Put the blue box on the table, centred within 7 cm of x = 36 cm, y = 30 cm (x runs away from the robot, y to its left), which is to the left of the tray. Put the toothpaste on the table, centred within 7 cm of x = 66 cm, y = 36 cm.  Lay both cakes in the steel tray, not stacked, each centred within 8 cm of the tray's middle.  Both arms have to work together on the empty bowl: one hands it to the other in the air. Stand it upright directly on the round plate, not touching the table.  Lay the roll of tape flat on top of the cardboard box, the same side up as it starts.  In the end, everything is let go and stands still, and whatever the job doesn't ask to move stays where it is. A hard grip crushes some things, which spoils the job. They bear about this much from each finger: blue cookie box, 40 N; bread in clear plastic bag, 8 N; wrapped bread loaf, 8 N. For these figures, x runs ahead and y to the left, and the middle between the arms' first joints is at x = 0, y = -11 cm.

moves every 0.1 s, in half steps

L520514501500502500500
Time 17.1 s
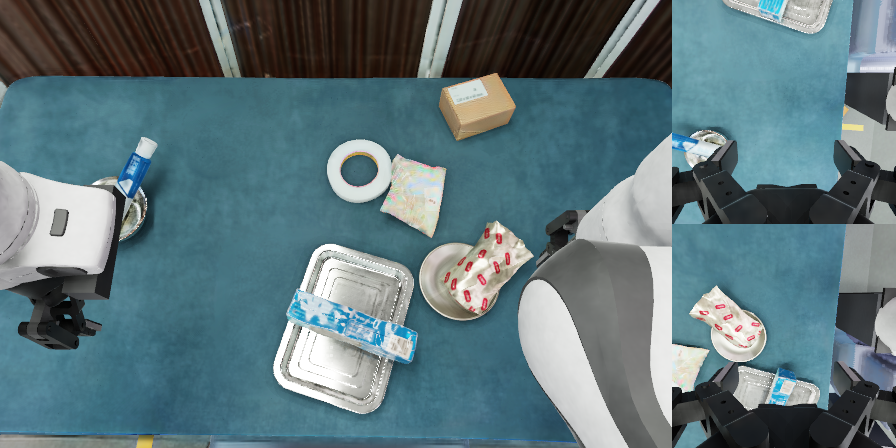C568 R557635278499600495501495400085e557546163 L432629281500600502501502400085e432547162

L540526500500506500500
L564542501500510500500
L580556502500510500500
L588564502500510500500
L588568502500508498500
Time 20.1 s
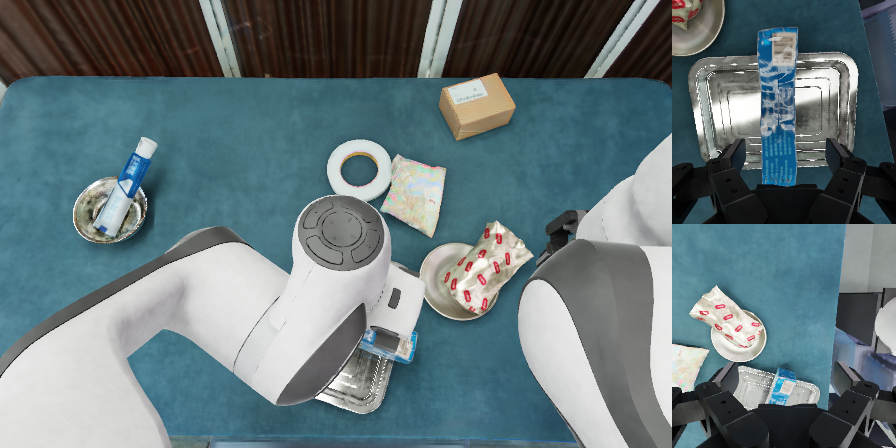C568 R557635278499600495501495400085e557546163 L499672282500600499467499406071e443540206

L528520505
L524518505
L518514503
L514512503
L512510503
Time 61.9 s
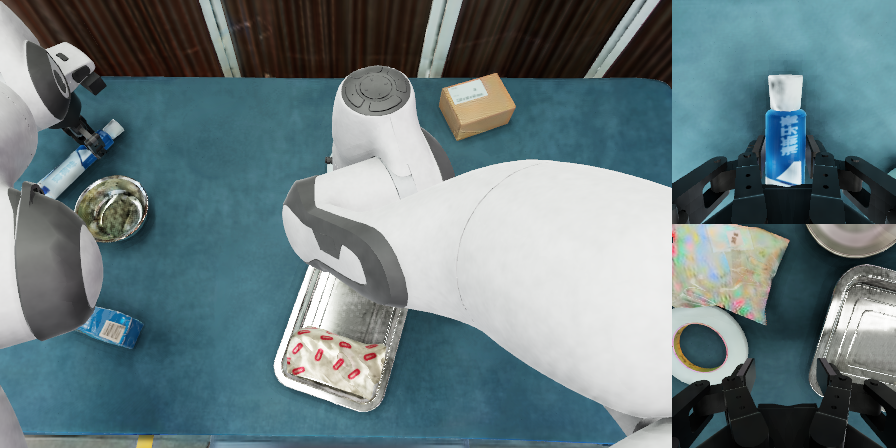C568 R506682328499600503495503400055e541551238 L380700367500600501579501439034e424584270

R505510604492482498500 L492498502
R504510600492484498495 L492500500498498500524
R500510596492484498500 L492500498498498500524
R495510568492488498500 L494500498498498498524
R490508542492492500500 L496500498498498498517
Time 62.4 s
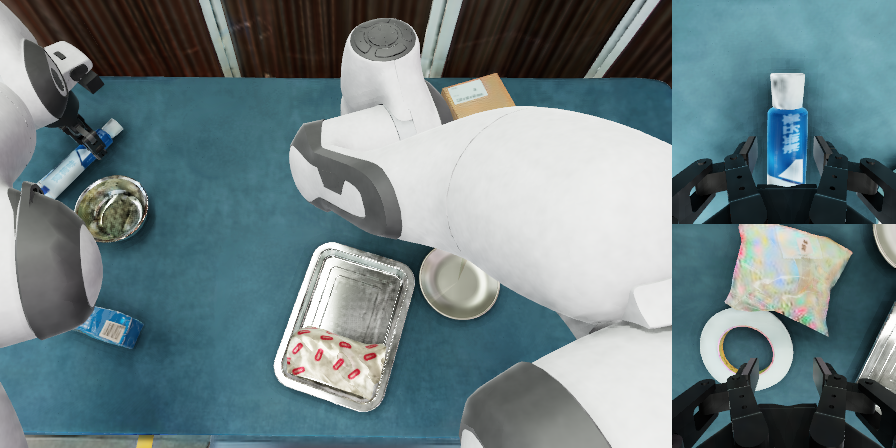C568 R509683344500600503503503400050e539557247 L379699367500600500580500440054e424584270

R489506520494496500500 L498484498498498500507
R488502507494496500500 L502470498
R490498504494498500500 L504454500
R490496502494498500500 L506446498
R490498504 L506442494
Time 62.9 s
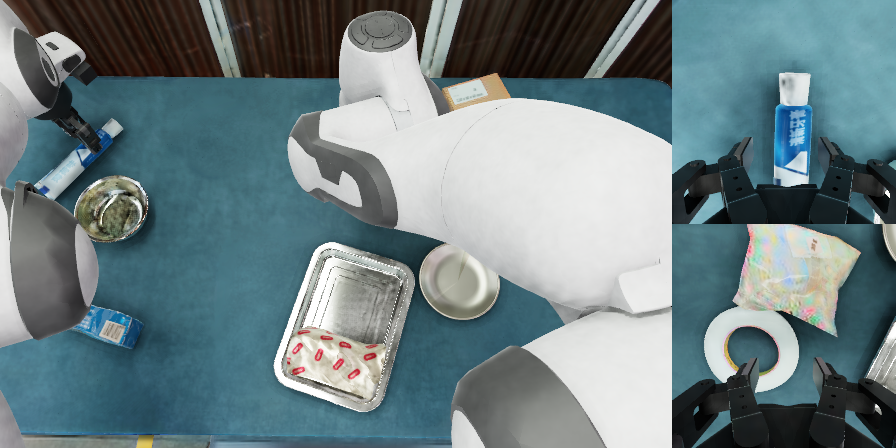C568 R508684345500600501504501400050e539559249 L378695369500600500580500441058e424583270

R492500502 L508446490
R494502502 L509458488
L511468488
L513474487
L513474487
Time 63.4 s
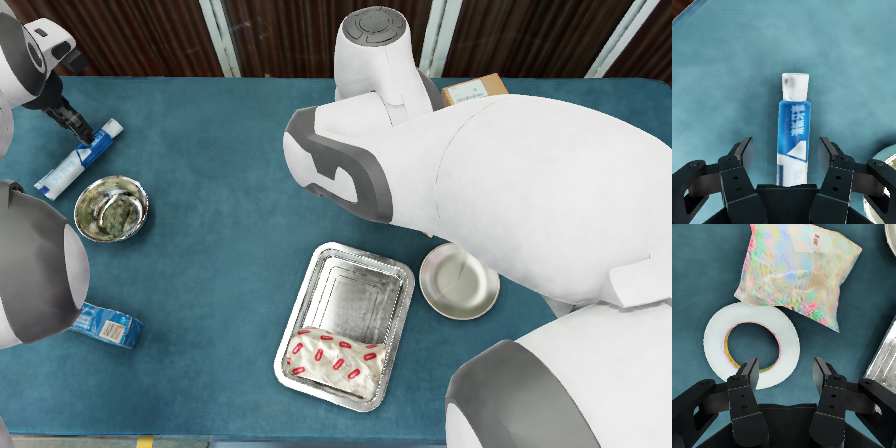C568 R507684346500600500504500400050e539560250 L377689369500600500580500441058e423580268

L513472487
L511470486
L511472486
L511478486
L513486487
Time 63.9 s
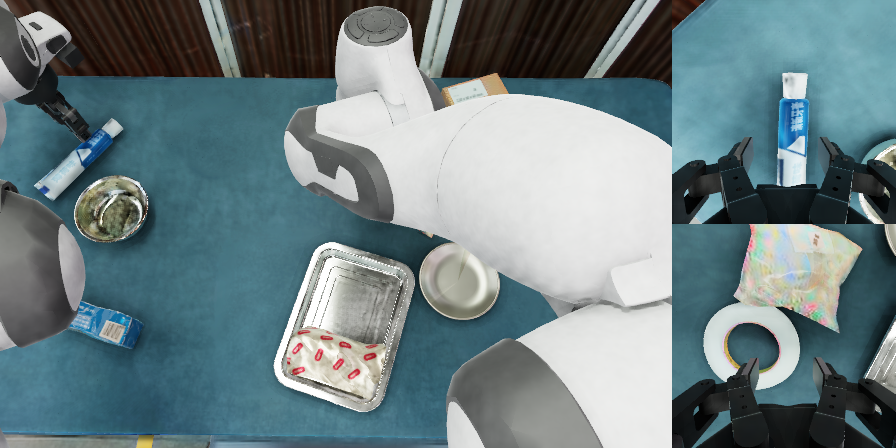C568 R507684346500600500504500400050e539560250 L377686369500600500580500441058e424579267

L513490487
L513492487
L513492487
L509494488
L504496490
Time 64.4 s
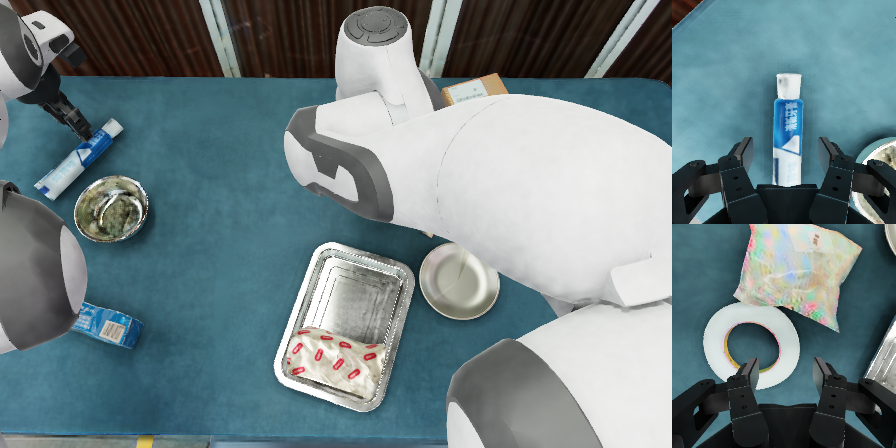C568 R507684346500600500504500400050e539560250 L379685368500600499580500440058e425578267

L500498494
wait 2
L498502504
L500502504
L500502506
L500502506
L498502506
L498502504
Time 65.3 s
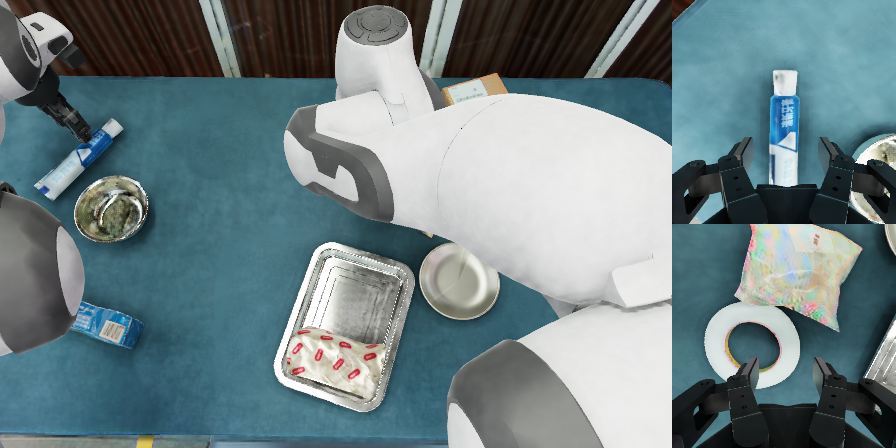C568 R507684346500600500504500400050e539560250 L379684367500600499580500440058e425577266

L498502504
L500502504
L500504502
hold
hold
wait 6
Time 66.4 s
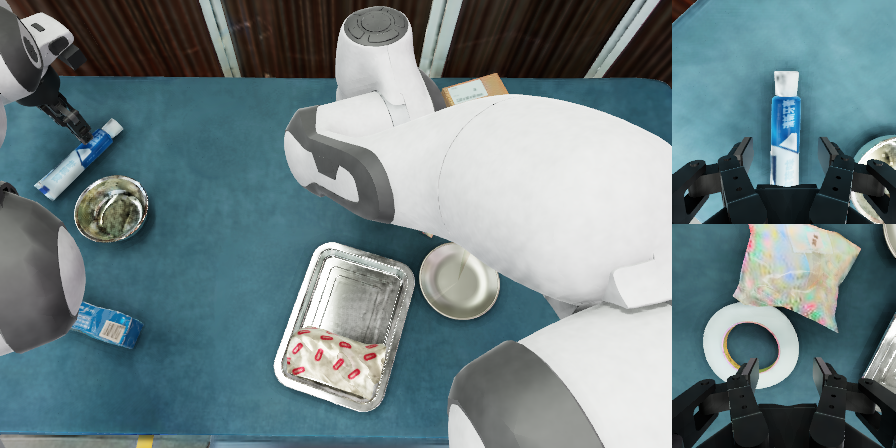C568 R507684346500600500504500400050e539560250 L379685367499600500580500440058e425577266

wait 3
R498520500
R498540500
R496562500
R494582506
R491584512
R489580514
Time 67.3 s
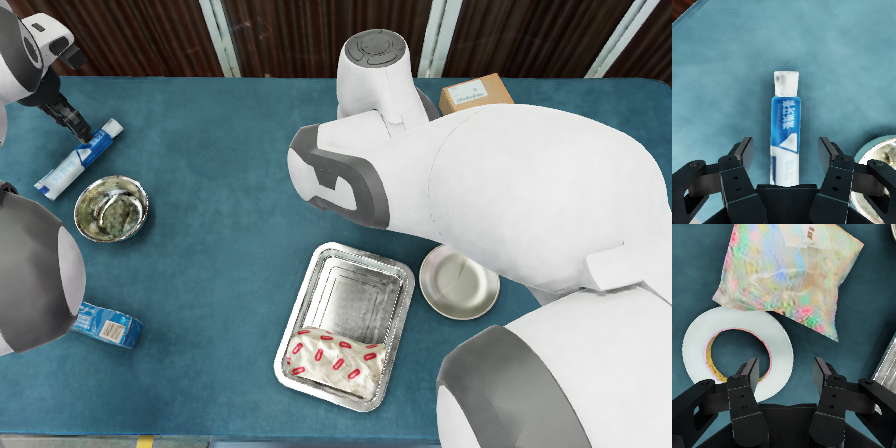C568 R508693343501600498504498400050e538562252 L379685367499600500580500440058e425577266

R489566516
R489556518
R489538520
R489526520
R489518522
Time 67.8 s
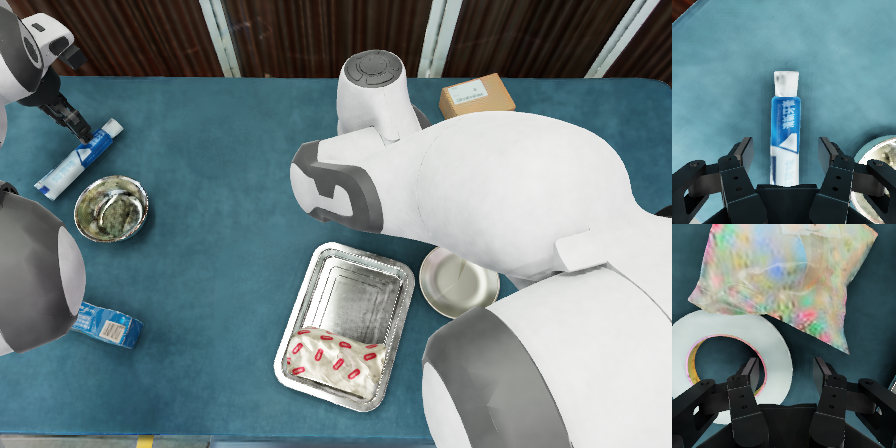C568 R508699343501600498504498400050e537565255 L379685367499600500580500440058e425577266

R489514522
R489514522504500502460
R489514522504500502460
R491514520502500502460
R493512514502500500463
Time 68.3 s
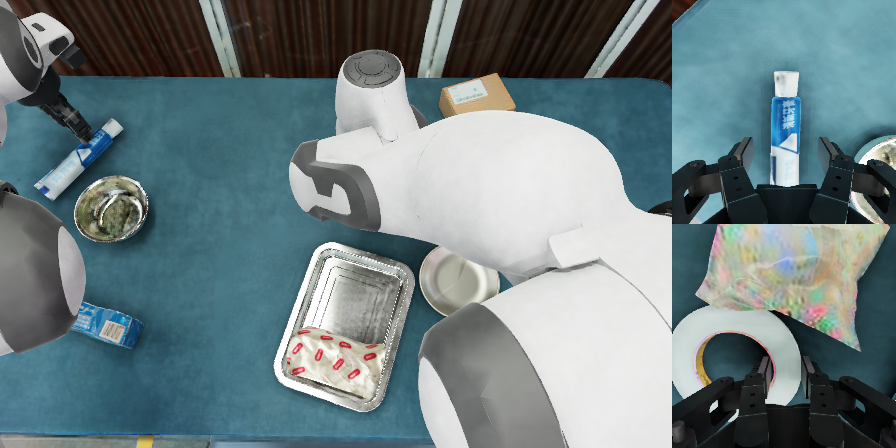C568 R507700345500600500504500400027e536566256 L379685367499600500580500440058e425577266

R498508508500500500472
R498508504500500500473
R488502503500500500473
R476498505500500500473
R472480505
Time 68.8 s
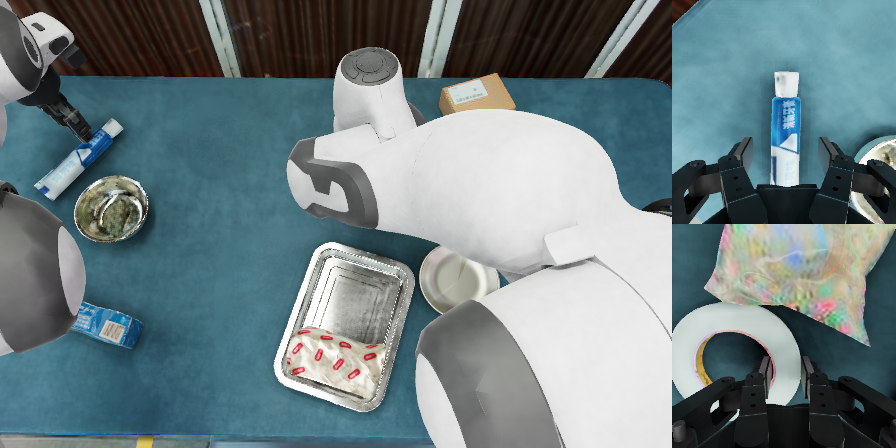C568 R506700346499600500505500400027e536567256 L379685367499600500580500440058e425577266

R470464503
R480428499
R490396496
R501384488496504496490
R505380482496504496490
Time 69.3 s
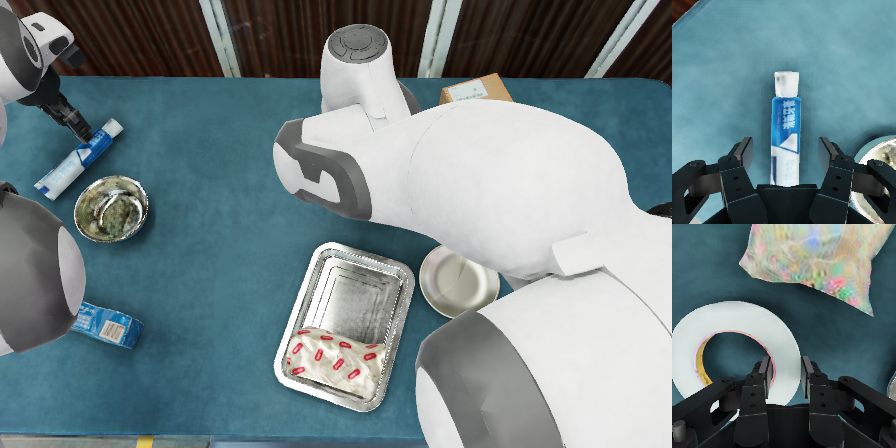C568 R501691349498600502506502400027e536565255 L379685367499600500580500440058e425577266

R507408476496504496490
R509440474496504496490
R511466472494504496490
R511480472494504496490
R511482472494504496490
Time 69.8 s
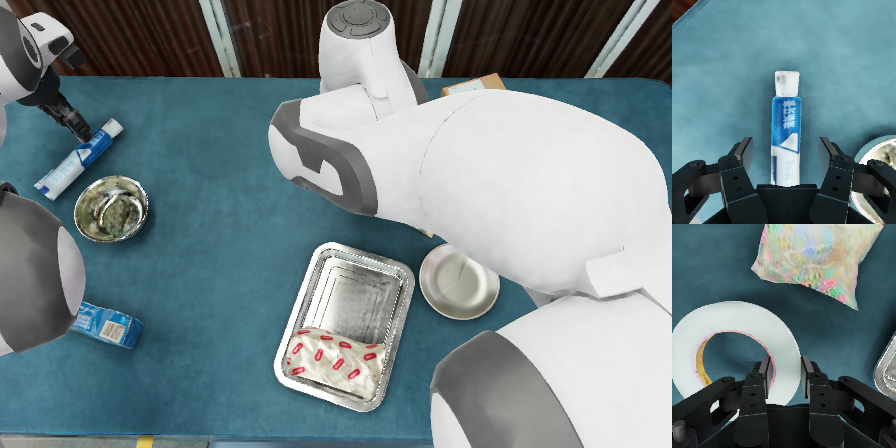C568 R501684349498600502506502400027e537562251 L379685367499600500580500440058e425577266

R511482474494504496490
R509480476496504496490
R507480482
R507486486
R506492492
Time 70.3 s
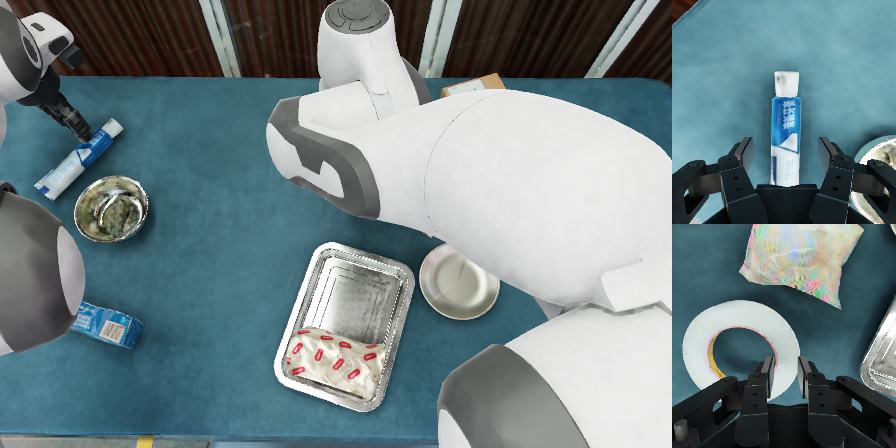C568 R501681346499600500504500400019e538560250 L379685367500600500580500440058e425577266

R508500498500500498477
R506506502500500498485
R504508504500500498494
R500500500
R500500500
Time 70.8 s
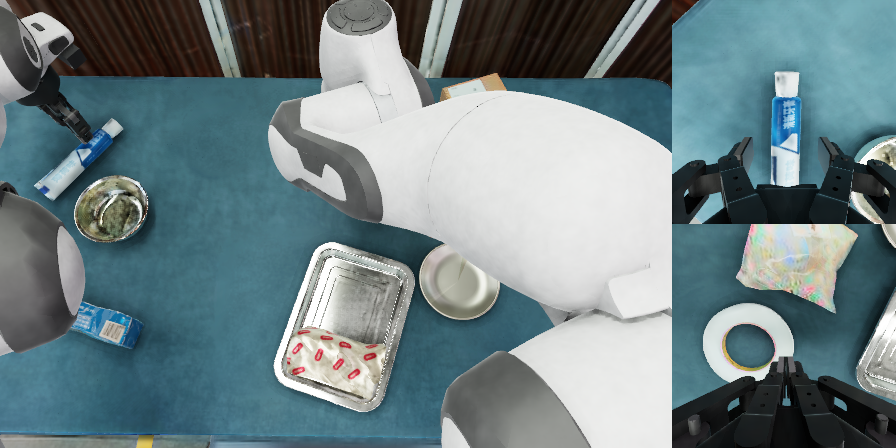C568 R503681346500600499504499400001e538559249 L379685367500600500580500440058e425577266

hold
hold
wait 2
R498506502500500502514
R498512504500500502506
R496526504500500502519
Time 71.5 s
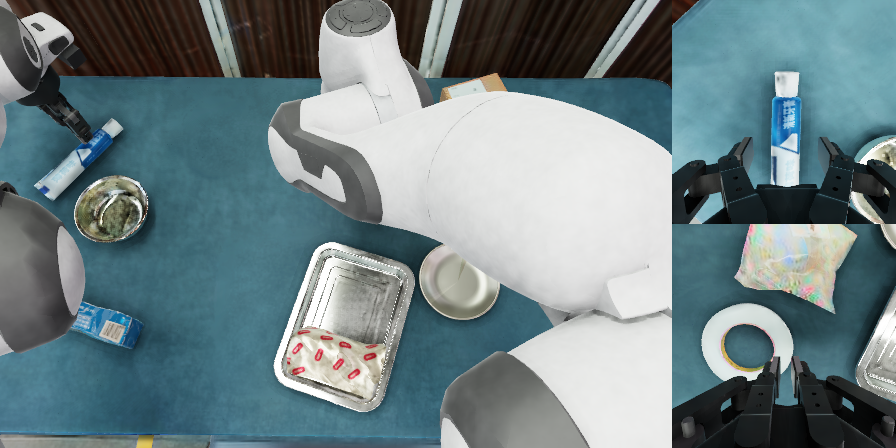C568 R503681345500600499504499400011e538559249 L379685367500600500580500440058e425577266

R494538508500500502510
R492550510502500502528
R487558515502500502519
R485566517504500502524
R485568519504500502517
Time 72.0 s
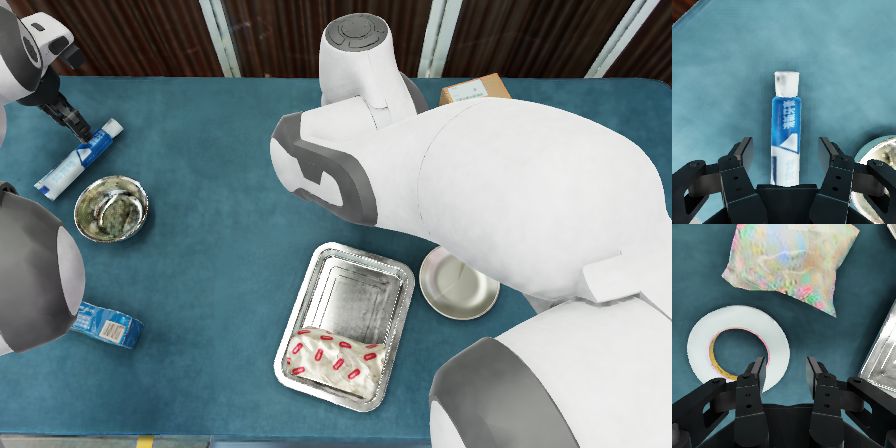C568 R503688344501600498504498400042e537561251 L379685367500600500580500440058e425577266

R485560521504500502509
R487552521
R489544524506500504500
R489538526506500504500
R489534526506500504500
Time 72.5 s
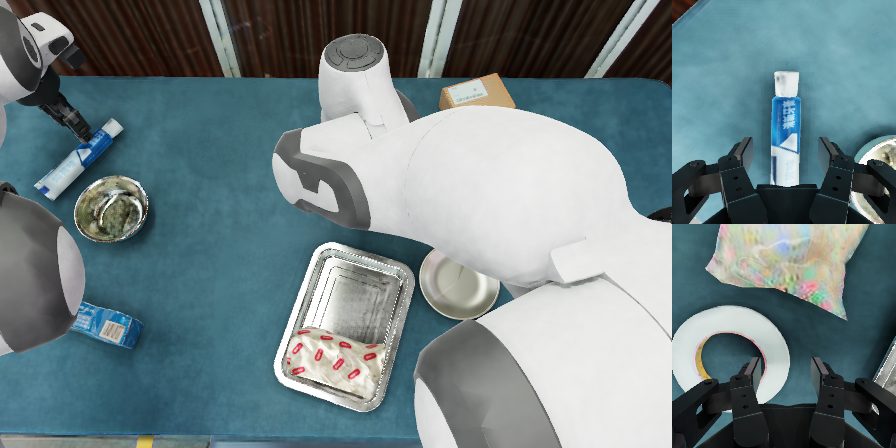C568 R503695344501600498504498400046e535565254 L379685367500600500580500440058e425577266

R489534524
R489534524
R489534524
R489530524
R489524526
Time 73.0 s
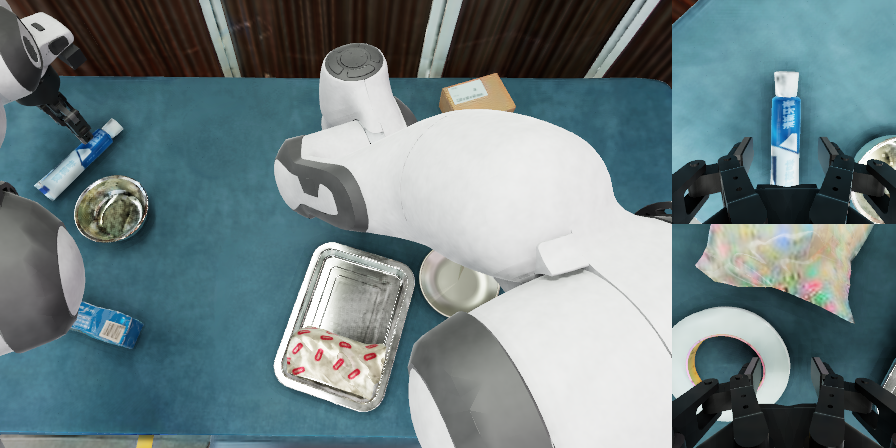C568 R503698344501600498504498400046e535566255 L379685367500600500580500440058e425577266

R487518525
R487514525
R487514525
R489514524
R489514520
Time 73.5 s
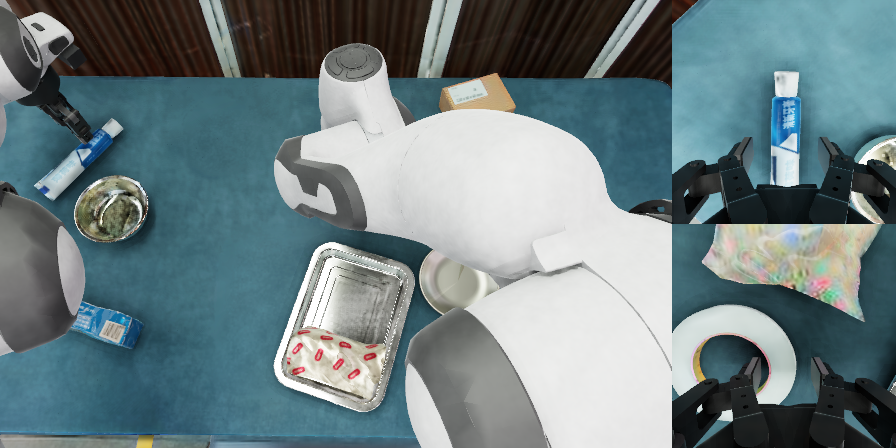C568 R502699345500600499504499400046e534567256 L379685367500600500580500440058e425577266

R491512514
R494506508
R496502502
hold
R500496498
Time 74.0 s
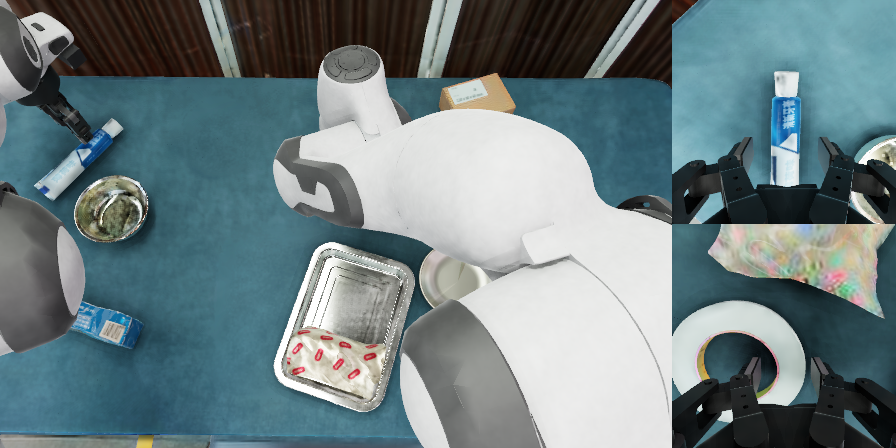C568 R501701347500600500504500400046e534569257 L379685367500600500580500440058e425577266

R500496498
R500496496
R500496496
R500496496
R500496496
R500496496
R502496496
R502496496
R502496496
R502496496
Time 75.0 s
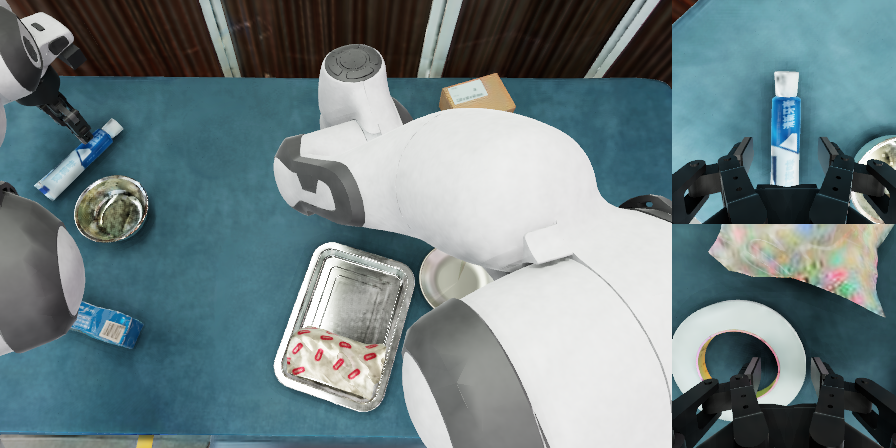C568 R501700347499600500504500400046e534569257 L379685367500600500580500440058e425577266

R502498496
R502498494
R502500494
R502500494
R502500496
hold
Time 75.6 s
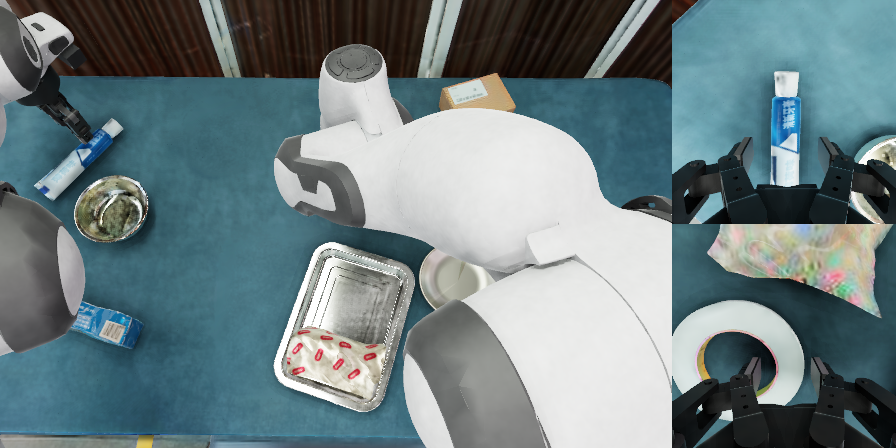C568 R501700347499600500504500400046e535569257 L379685367500600500580500440058e425577266

hold
R502502496498502498500
R502506494
R502508494
R502510496
R500510500
R500510502
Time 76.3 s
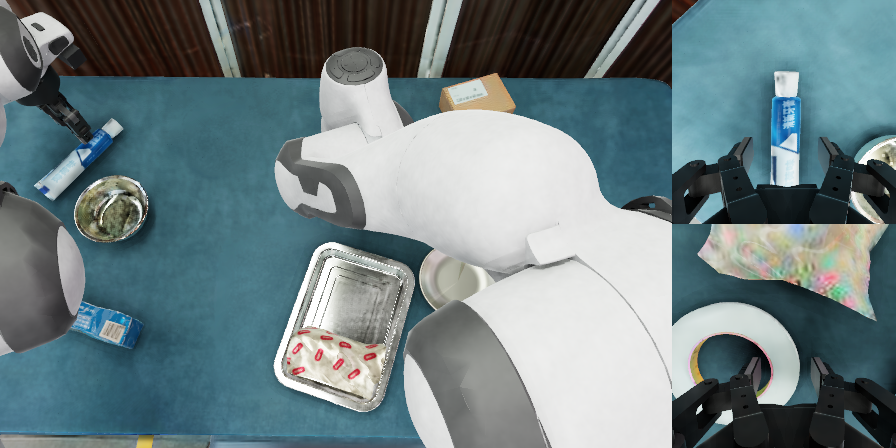C568 R502701345499600499504499400046e535568257 L379685367500600500580500440058e425577266

R500510502
R500512504
R500514504
R498516504
R498518506
R498518506
R498520508
R498522510
R498522510
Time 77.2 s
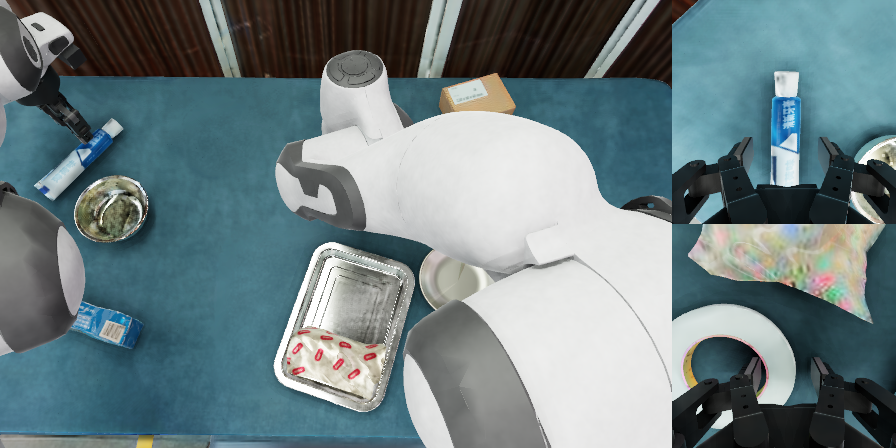C568 R502702345500600498504498400046e535568257 L379685367500600500580500440058e425577266

R496524510
R495522512
R495520514
R500500500500500500500
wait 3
R498498506
R495498512502500500500
R493496518
R493496518504500500500
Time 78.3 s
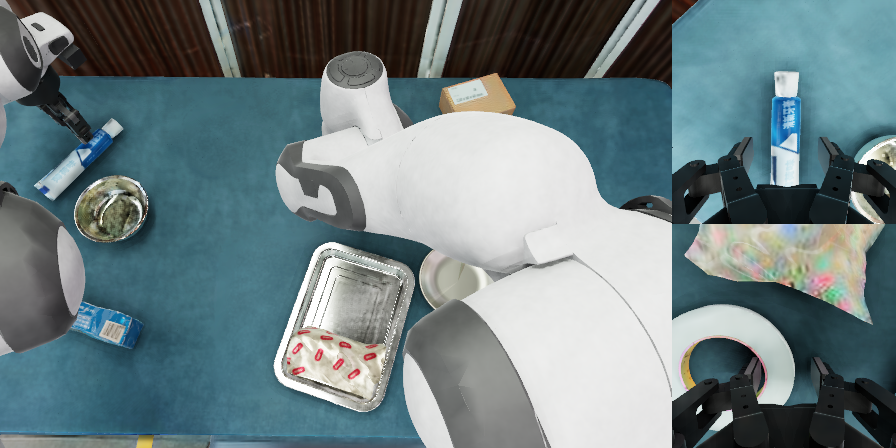C568 R502702345500600498504498400046e534569257 L379685367500600500580500440058e425577266

R493498518
R495500516
R495500514502500500460
R495502514502500500460
R495502514502500500460
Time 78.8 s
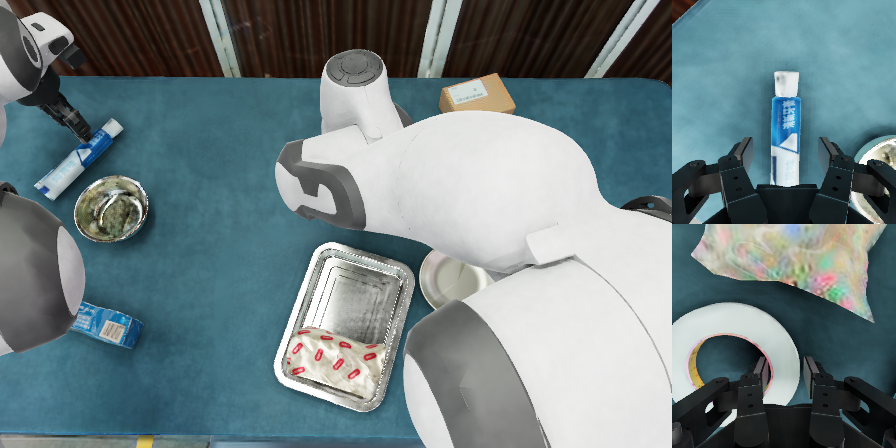C568 R502701345500600499504499400030e534569257 L379685367500600500580500440058e425577266

R495502512502500500466
R496506510502500498473
R498506508502500498473
R498506506502500498473
R498506506
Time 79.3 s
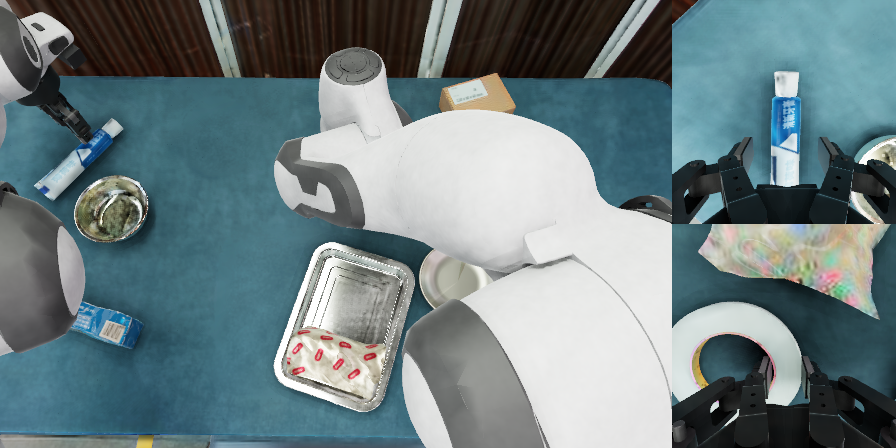C568 R501701346499600499505499400027e534569257 L379685367500600500580500440058e425577266

R500506504
R502504504
R502504502
R502504502
R502504502
R502504502
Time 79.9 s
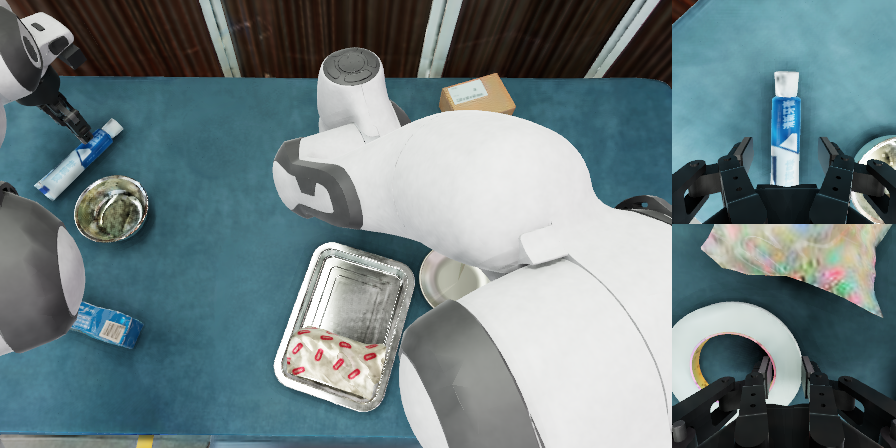C568 R501701346500600500505500400027e534569257 L379685367500600500580500440058e425577266

R502504502
R502504502
R504504502
R504504500
R504494500
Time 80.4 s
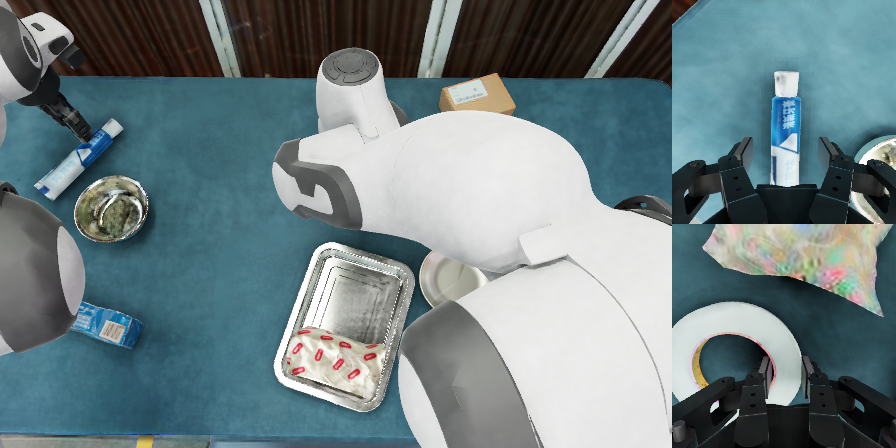C568 R501701347500600500505500400027e534569257 L379685367500600500580500440058e425577266

R504484500498504500490
R502468500
R502452500
R500428496
R502406490
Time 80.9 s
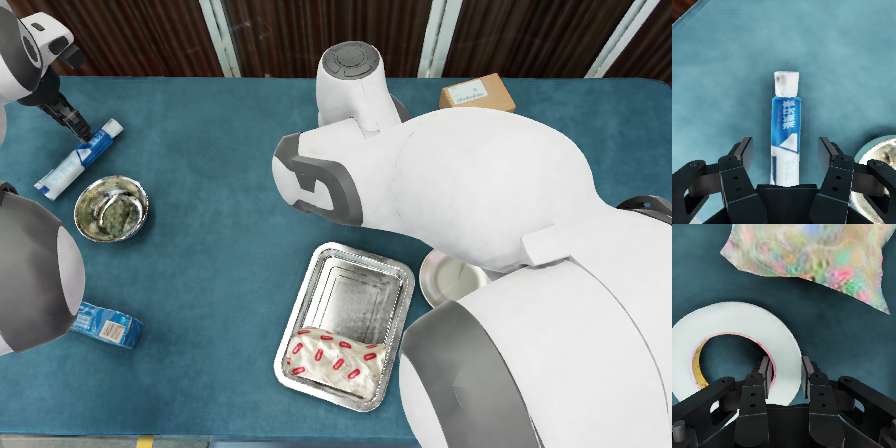C568 R501698349500600502503502400027e534568257 L379685367500600500580500440058e425577266

R505392482
R505386478
R507410474
R507438472494500498490
R509462472494500498490
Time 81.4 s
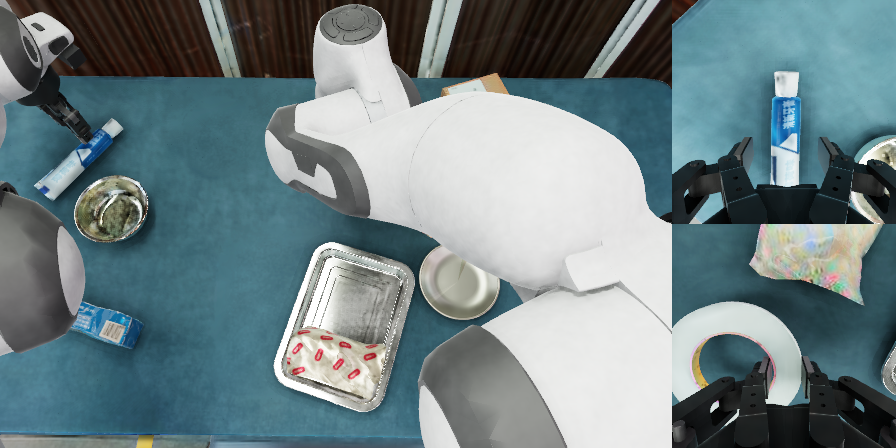C568 R500686350499600503503503400027e536563253 L379685367500600500580500440058e425577266

R509478470494500498490
R509480470492500498490
R509480470492500498490
R507480474
R505480480
